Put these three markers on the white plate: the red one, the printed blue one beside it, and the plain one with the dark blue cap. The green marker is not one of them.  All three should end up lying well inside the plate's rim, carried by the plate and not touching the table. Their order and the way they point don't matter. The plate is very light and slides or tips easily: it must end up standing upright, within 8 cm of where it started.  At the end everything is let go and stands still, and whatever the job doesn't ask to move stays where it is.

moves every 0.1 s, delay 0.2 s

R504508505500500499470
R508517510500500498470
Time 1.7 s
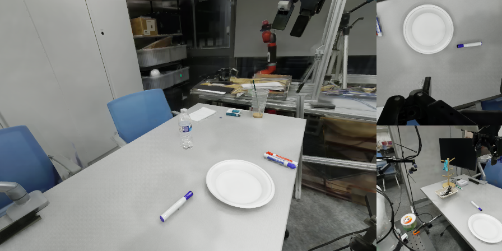C526 R547503341472596508427485433089e648441249

R514528517499500498471
R518535523500499497481
R519537526501499497490
R520538527501498497500
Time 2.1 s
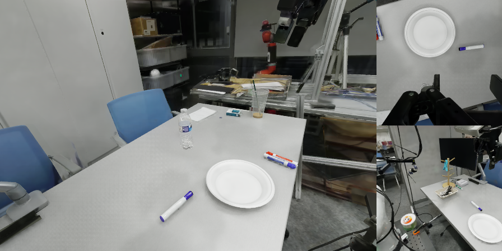C526 R549507343474596507426485434064e647441250

R520538527501498496500
R521538528501498496500
R516527521502498497500
R516527521502498497500
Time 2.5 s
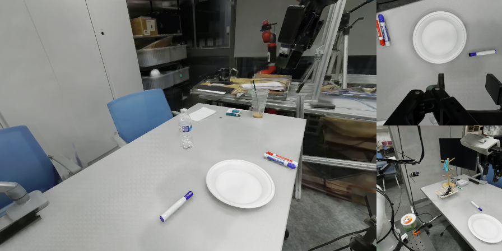C526 R553517349476597505426485435058e645440253

R517529522502498497500
R520534525502498497500
R522538528502498496500
R523540529501497496500
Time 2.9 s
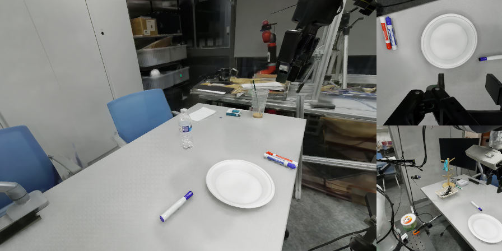C526 R558528355479598504425487435058e641440257

R522540529501497496500
R521540529501497496500
R521539528501498496500
R520539528501498496500
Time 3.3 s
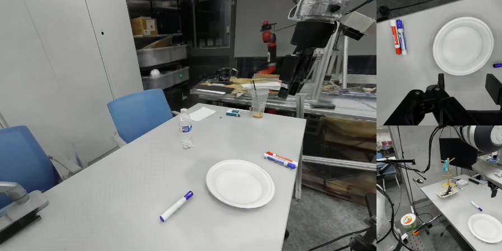C526 R565540362482598504426489434058e637439262

R514527521501498498500
R513527521501498498500
R513528522
R516533525500498499500
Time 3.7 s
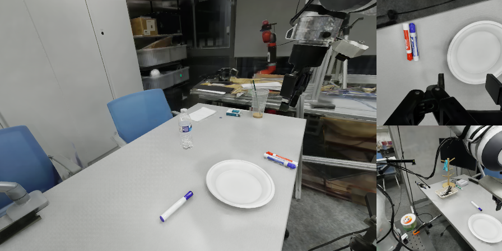C526 R571551368487599503426492434058e631440268

R518537528500498498500
R518540529500499498500
R516540531500499497500
R515540531
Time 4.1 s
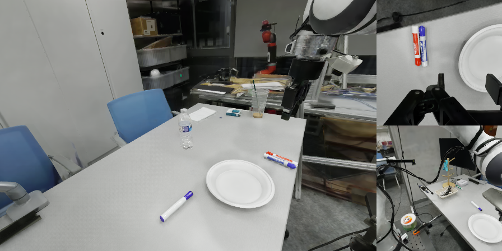C526 R575559372489599503426494433058e627441273

R514540531500498497500
R514541531500498497500
R509529525
R508530524
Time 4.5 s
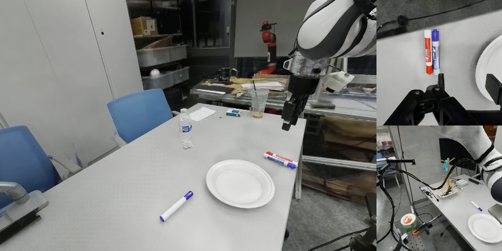C526 R581571378492600502426496433058e619444281

R508532523500499499500
R509537523500499499500
R506529520
R503530518500498499500
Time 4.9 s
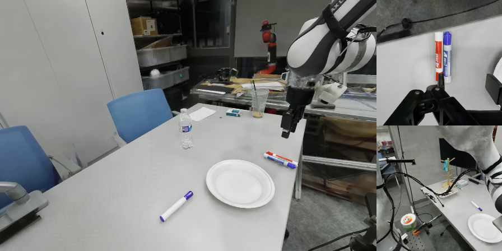C526 R585583383496600501426497433058e612448290

R500527515
R498526514501498500500
R499524513
R499520512501499500500
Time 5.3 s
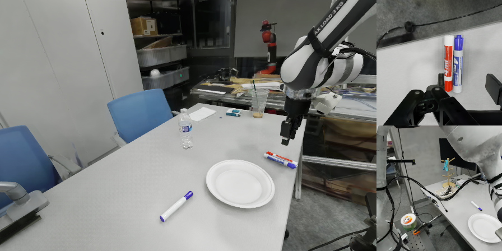C526 R588592386498600500426499433058e608453296

R498514511
R497511510
R496509509501499501500
R496509508
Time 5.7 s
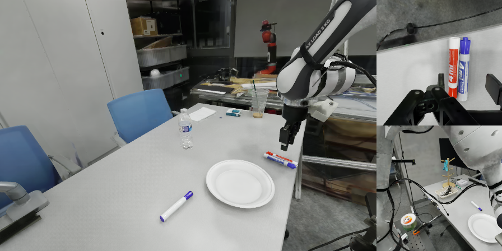C526 R589598387500600500426500432058e605456300

R496509508
R496510507500499501500
R496509507
R496506508
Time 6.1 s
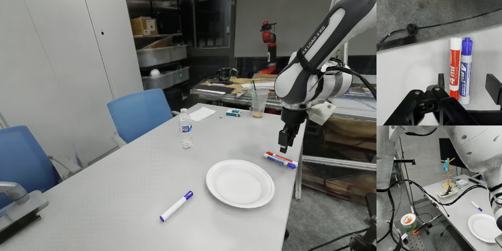C526 R589601387501600500426501432058e603458301

R496503508
R496501507
R496500507
R496499506
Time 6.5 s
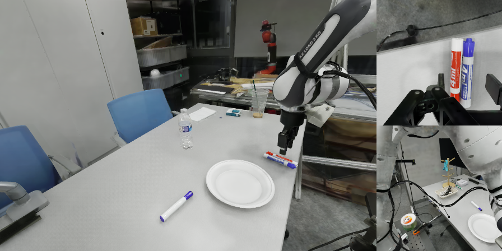C526 R589603388502600499427501432058e603459302

R497500505
R498500504
R499501502
hold
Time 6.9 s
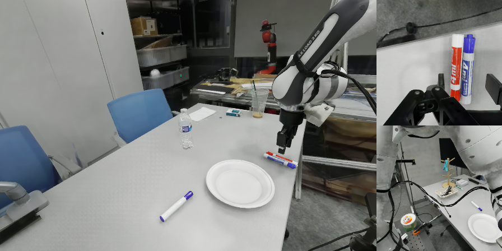C526 R588603389500600499427500432058e603459303

hold
hold
hold
hold
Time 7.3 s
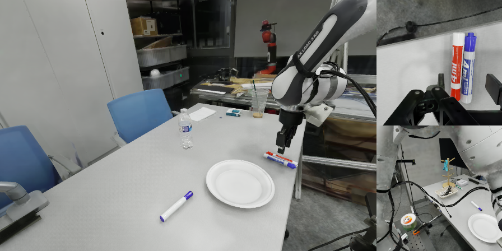C526 R588603389500600500427500432058e603460303

R498508499
R497517499500502500500
R497517499
R498520499
R499519501
R499517501
R500515502
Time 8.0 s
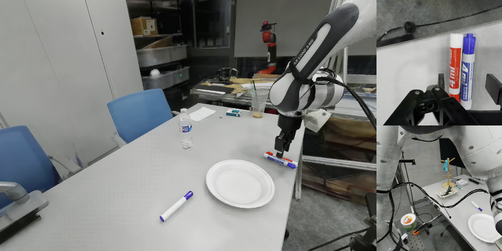C526 R587608389500600500426500433058e601462305

R500512502
R500509502
R500508502
R499508501
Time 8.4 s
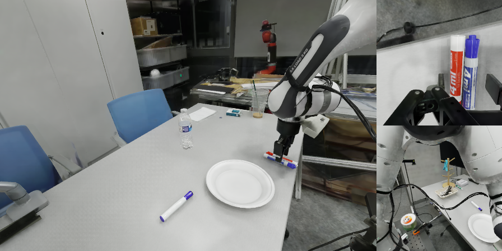C526 R587612389500600500426500433058e600465308

R499509501
R500507501
R500505501
R500502501
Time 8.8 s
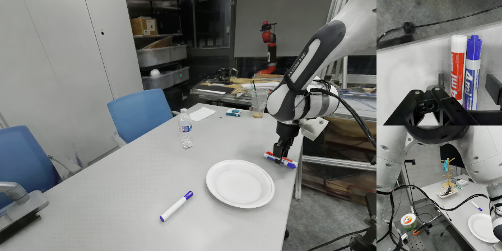C526 R586615389500600500426500433058e599466309

hold
hold
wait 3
R500500500500500500460
R500500500500500500460
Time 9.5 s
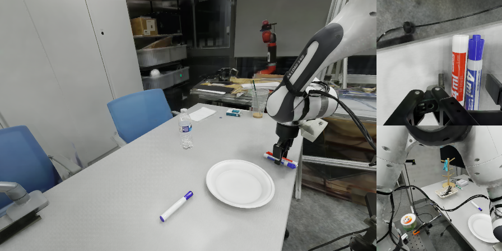C526 R586616389500600500426500433058e599467310

R500500500500500500460
R500500500500500500460
R500500500500500500464
R500500500500500500465
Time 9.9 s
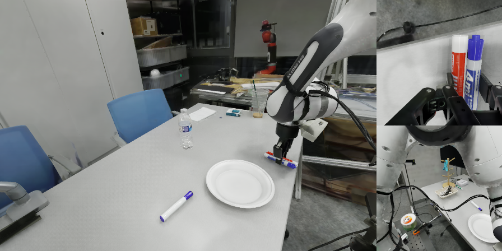C526 R586616389500600500426500433036e599467310

R500500499500500500466
R500500499500500500466
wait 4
R500493499
R500485499
R497470498500495500490
R495456497500491500490
R485448489500484499490
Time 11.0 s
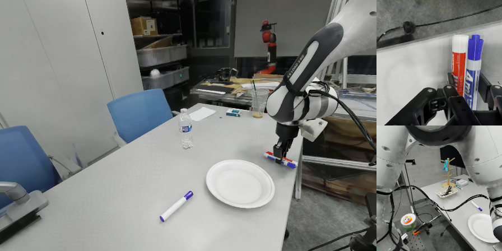C526 R586615389500600500426500433035e599466309

R477445480499479498490
R470457471498477498490
R467470466498477498490
R475482469498481497490
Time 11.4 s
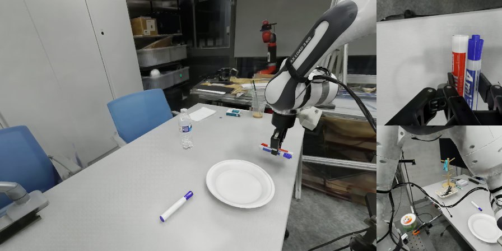C526 R579604390498600502437500422035e601461304

R475490469498482497490
R474494470498481497490
R477494474498483497490
R474493474499482497490
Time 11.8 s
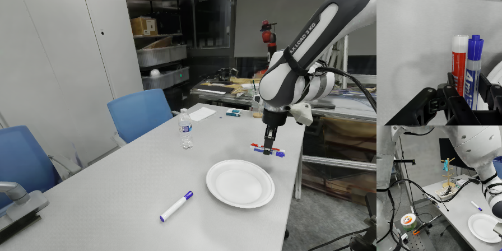C526 R567599383497600502454500411035e601458299

R472492475499481497490
R476492478499483497490
R473492478499482497490
R470492479500480497490
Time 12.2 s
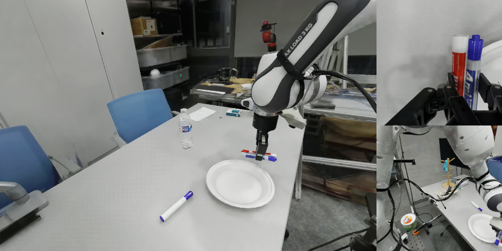C526 R557600377497600501470500405035e598458297

R474492482500483497490
R473498482500482497490
R472505482500480497490
R477508485500483496490
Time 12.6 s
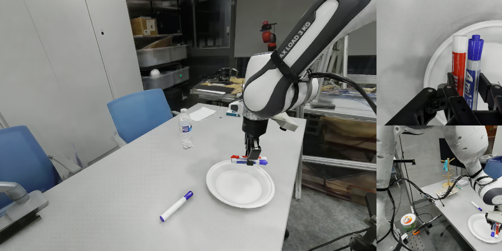C526 R547599372497600501485500401035e597458296

R482517490500485496490
R488523495500488496490
R492526499500490497490
R494523502501492497490
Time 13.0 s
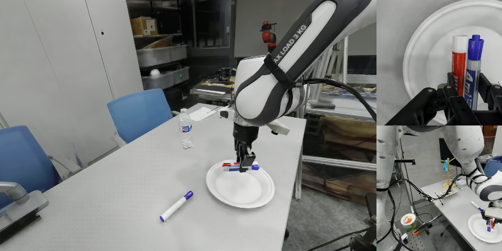C526 R538602365497600499503499400035e594459295

R496520504502495498490
R498517505502496498490
R500514506502497498490
R501512505501498498490
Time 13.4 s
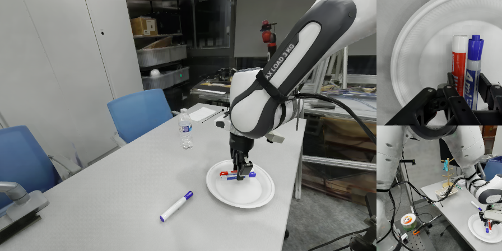C526 R536609364498600499510499400035e590463298

R501509505
R501509505
R501509505
R501509505
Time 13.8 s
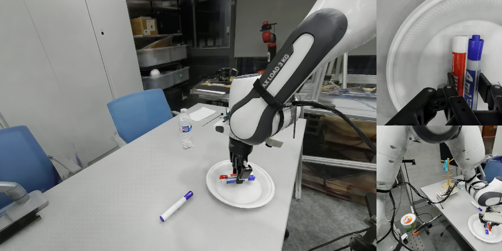C526 R535612364498600499511499401035e589465299

R501507505
R501504505
R500502504
R500501504
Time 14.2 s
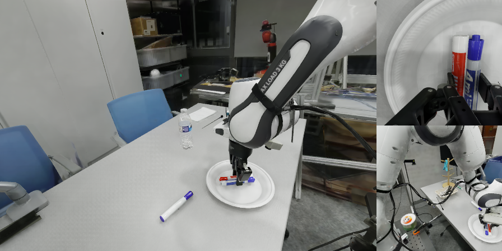C526 R536614364498600499511499401035e588467300

R501500503
R501501502
hold
hold
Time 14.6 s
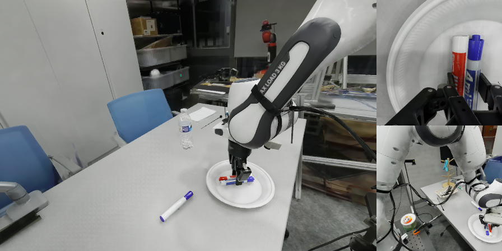C526 R535614365499600499512500401035e588467300

hold
hold
hold
hold
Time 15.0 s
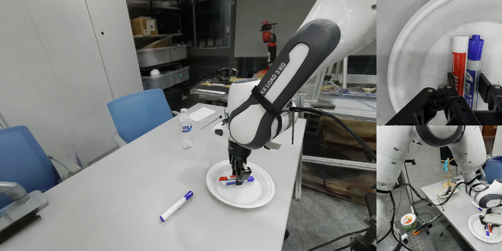C526 R536615365499600500513500401035e588467301

R500499499500501500514
R501499499500500500513
R501499500500500500513
R501499500500500500507
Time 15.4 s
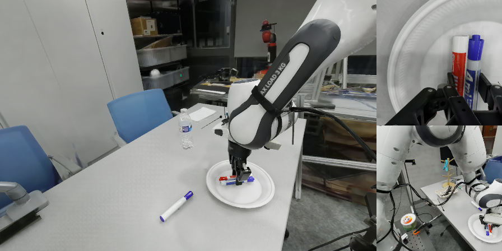C526 R535615365500600500512500401035e588467301

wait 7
R500488499
R500476499
R489459493500496499500
R479445487500491499500
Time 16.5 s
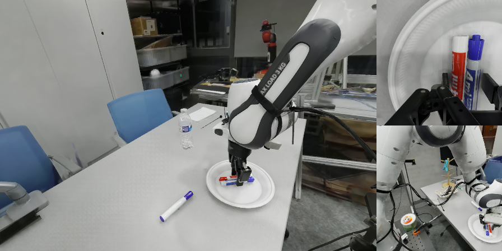C526 R535614365499600500512500401048e588467300

R468453480499488499500
R460468475499486499500
R458484473499484499500
R469497479499487499500
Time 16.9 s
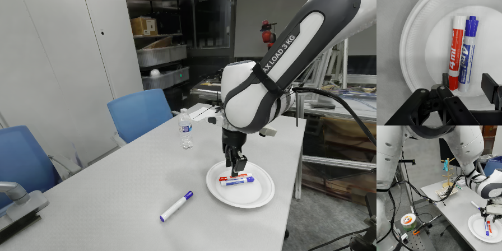C526 R528602364499600501519501402048e590462296

R470503482499486499500
R467507484499485498500
R461509483499483498500
R466509486499486499500
